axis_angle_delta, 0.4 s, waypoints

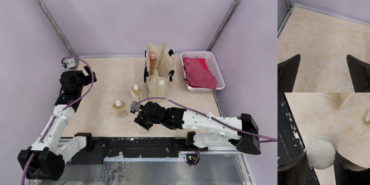R 115 -16 146, 26 66 -70, 93 -37 0, 47. L 358 313 260, 95 14 -27, 18 -97 16, 91. Camera -111 -22 854, 50 3 -86, 0 -100 -3

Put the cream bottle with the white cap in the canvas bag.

right position: 3.3 -1.6 16.3; rotation: 0.13 -0.08 -0.99 8.5; gripper: 0.1
left position: 0.0 0.0 0.0
